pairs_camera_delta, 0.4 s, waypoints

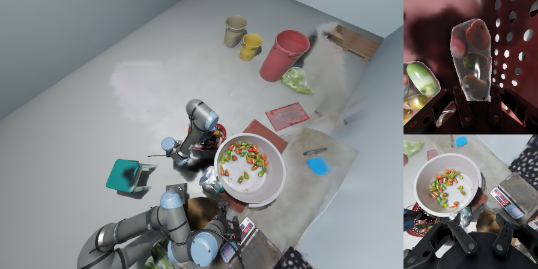R 139 434 627, 45 24 86, 9 95 -30, 88. L 32 110 1363, -21 55 81, -13 80 -58, 60. Camera 1633, 0 -30 -95

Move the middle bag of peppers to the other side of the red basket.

L: position x=+54 y=-15 z=-66 rotation rx=+1.5 ry=-5.8 rz=-21.2 grip=-39
